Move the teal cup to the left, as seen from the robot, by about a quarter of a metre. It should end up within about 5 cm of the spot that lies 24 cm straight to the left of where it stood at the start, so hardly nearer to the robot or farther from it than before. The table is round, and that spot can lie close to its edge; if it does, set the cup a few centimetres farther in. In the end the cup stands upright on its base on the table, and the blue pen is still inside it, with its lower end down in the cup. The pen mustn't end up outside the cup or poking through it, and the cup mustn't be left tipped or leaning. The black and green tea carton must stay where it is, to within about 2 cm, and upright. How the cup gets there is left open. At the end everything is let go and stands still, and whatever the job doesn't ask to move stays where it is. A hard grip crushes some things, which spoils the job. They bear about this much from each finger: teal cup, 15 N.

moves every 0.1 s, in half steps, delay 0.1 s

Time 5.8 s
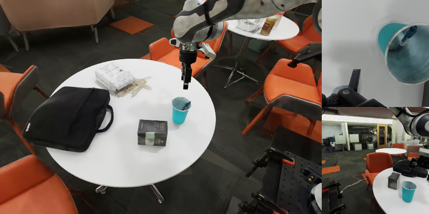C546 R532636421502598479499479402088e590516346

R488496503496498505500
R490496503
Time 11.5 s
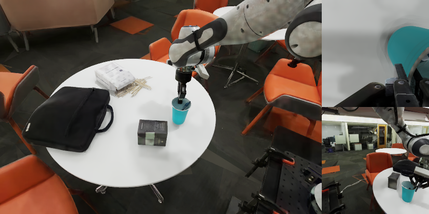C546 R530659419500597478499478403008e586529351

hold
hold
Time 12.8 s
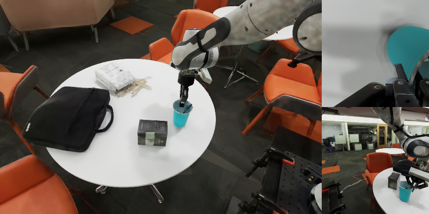C546 R533660412497597478491477403009e587522348

R537492397500538497500
R534490397500538497500
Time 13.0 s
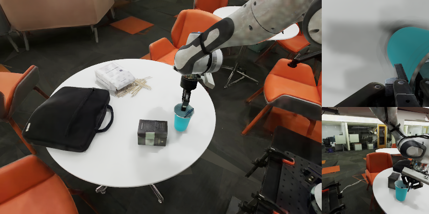C546 R535661405495597478483477404009e588518345

R531488398500540497500
R525488398500540497500
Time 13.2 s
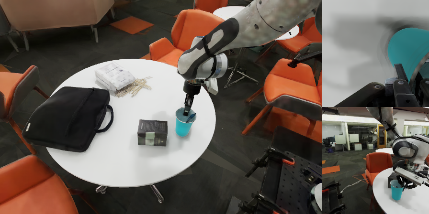C546 R537661397493597478475477406009e588514342

R519488401500540497500
R510488402500538497500
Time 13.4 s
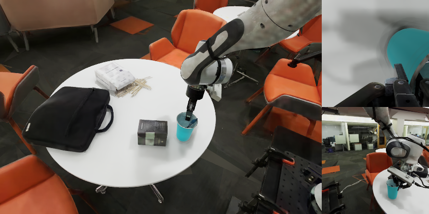C546 R539661390491597478467477409009e589510339

R502488403501538498500
R491488407501540498500
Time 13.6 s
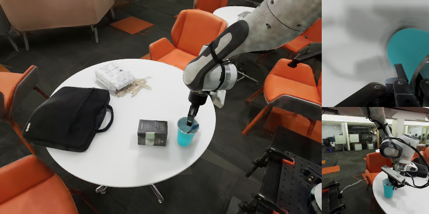C546 R539661382490597479460477412009e590507336

R482490408501540498500
R472492412501540498500
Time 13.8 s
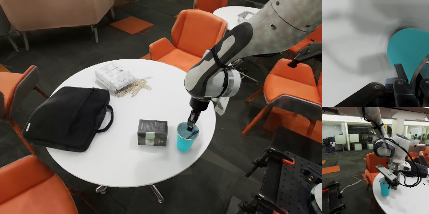C546 R538660375488597480452477415009e590505333

R461494417500540497500
R448496427500540497500
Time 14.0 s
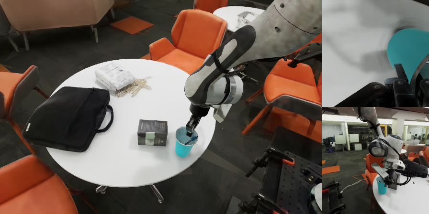C546 R536660368487597481445477420009e589503330

R436498436501540498500
R422500447501542498500
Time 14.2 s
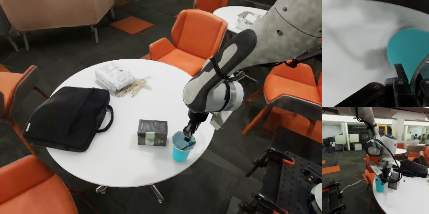C546 R533660362486597482438477425009e588503327

R412500457500542500500
R410504473500542500500
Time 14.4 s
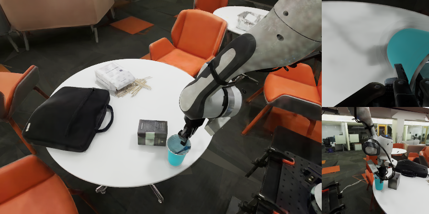C546 R528660357485598484431478431009e587503324

R409506490500538500500
R415512502500534500500
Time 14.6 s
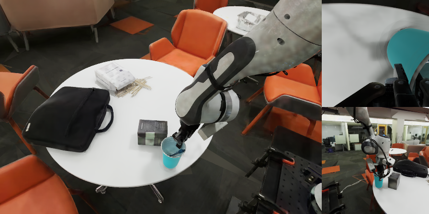C546 R523658354483597485426477437009e585503321

R436518511500524500500
R445522518501522498500
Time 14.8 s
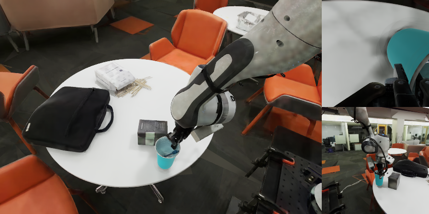C546 R518658353482597486423477441009e584504320

R451522521501520498500
R451522521501518498500
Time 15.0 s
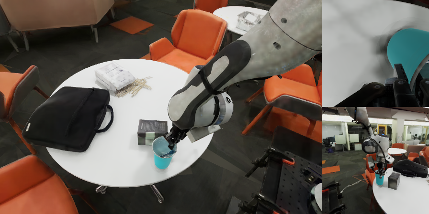C546 R517658354481597487420477444009e583505320

R451520518501516498500
R452520516501516498500
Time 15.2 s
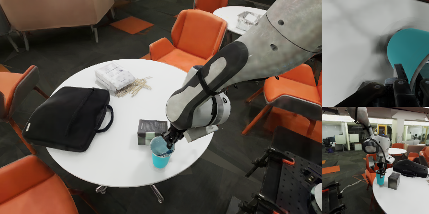C546 R515659354481597487419477446009e582505319

R458518515501514498500
R458518515501512498500
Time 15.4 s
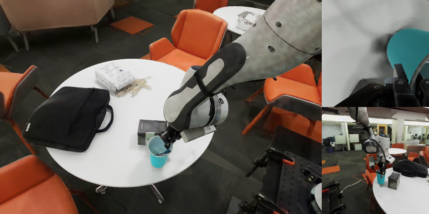C546 R513659354480597488418477448009e582506319

R459518517501512498500
R462518516500512497500
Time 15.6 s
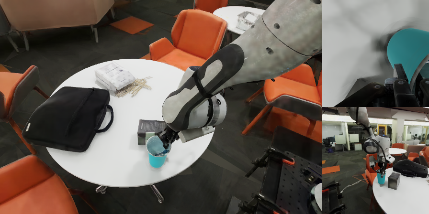C546 R512659354480597488417477449009e581507318

R468518516500510497500
R473518515500508497500
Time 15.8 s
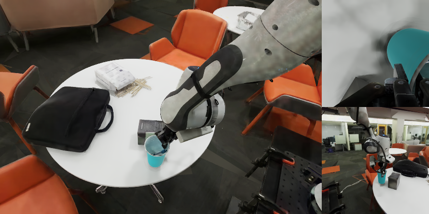C546 R510659355480597489416477451009e581507318

R477518513
R479516511
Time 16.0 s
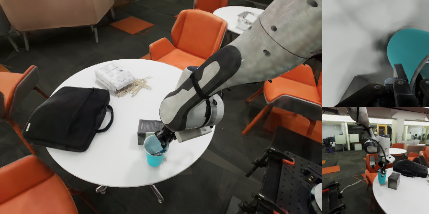C546 R510659355480597489416477451009e580508318

R479516511
R481514508
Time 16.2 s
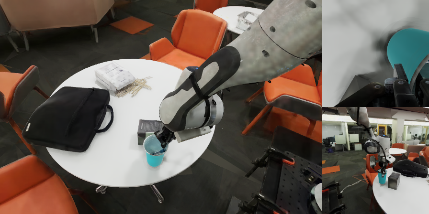C546 R509660355480597489415477453009e579508318

R485512506
R492506504
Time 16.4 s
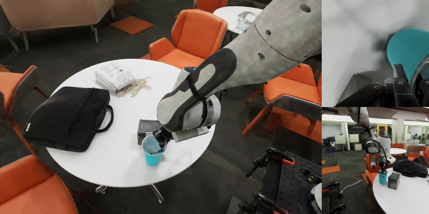C546 R508661356480597489414478453009e578510318

hold
hold
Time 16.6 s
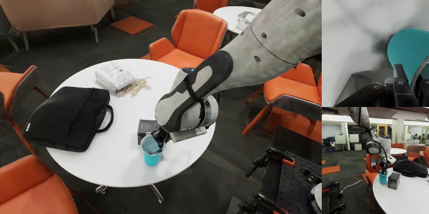C546 R507661356481598489414478454009e578511318

R504496498
R504496498
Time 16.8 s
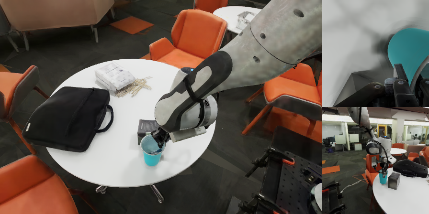C546 R507661356481598489414478453009e578511318

R504496498
R504496498
R504496498
R504496498
R504496498
R504496498
R504496498
R504496498
R504496498
R504496498
R502496497
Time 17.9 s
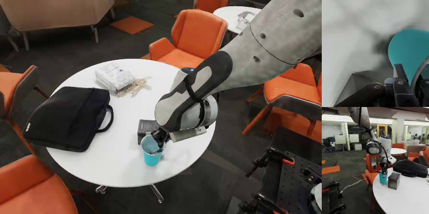C546 R507662356481598489414478453009e578511318

R501496498
hold
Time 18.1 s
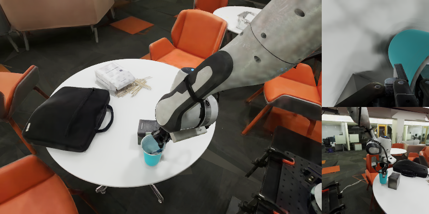C546 R508661356481598489414478453009e578510318

hold
hold
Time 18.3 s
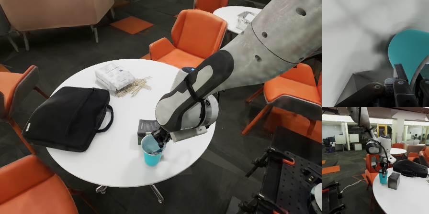C546 R508661356481598489414478453009e578510318

hold
R498502499500498500521
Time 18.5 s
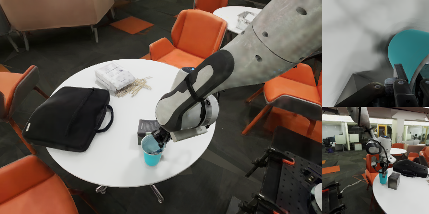C546 R508661356481598489414478453009e578510318

R498502499500498500521
R498502499499500502519
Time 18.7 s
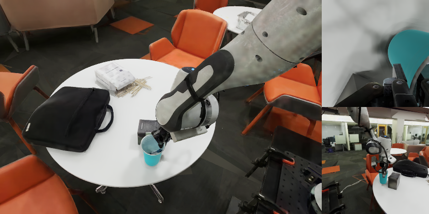C546 R508661356481598489414478453020e578510318

R498502499499500502509
hold
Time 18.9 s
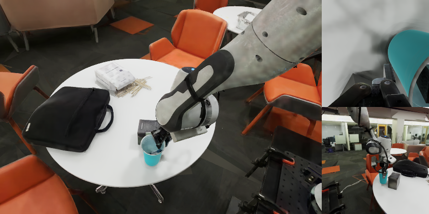C546 R508661356481598489414478453030e578510318

hold
hold
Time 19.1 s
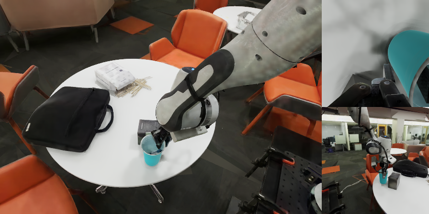C546 R508661356481598489414478454030e578510318

hold
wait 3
R502486504
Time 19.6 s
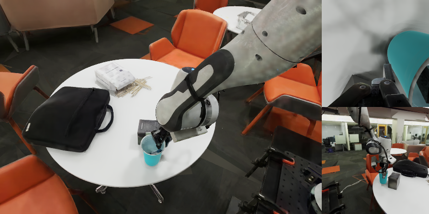C546 R508661356481597489415478453030e578510318

R504472505
R511432509
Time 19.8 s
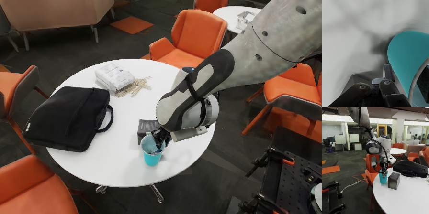C546 R507660356480597489415477453030e579510318

R518398509
R524366508
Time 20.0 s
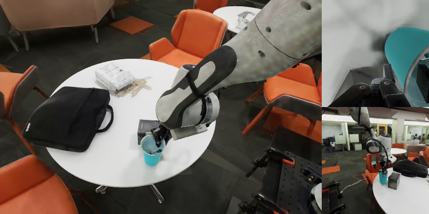C546 R507656357479597489415476453030e581507318

R528348504
R525362494501502496540
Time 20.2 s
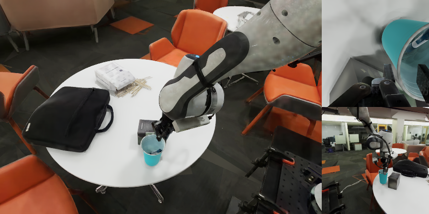C546 R508646359479597489416476452030e586501316

R524384486499504494540
R522430484499504494540
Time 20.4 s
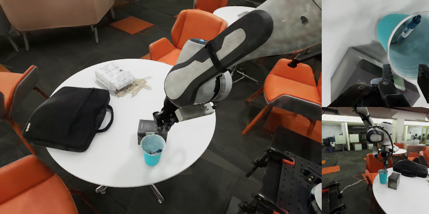C546 R508635359478597489416475451041e591496314

R520468487499506494540
R518494493500506493537
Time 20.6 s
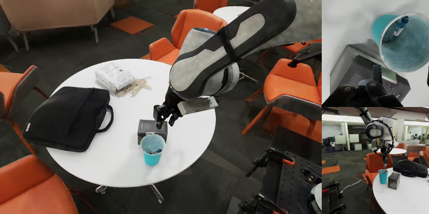C546 R509631358477597488416474451060e594493313

R515504497502504491527
R511506499502504494518
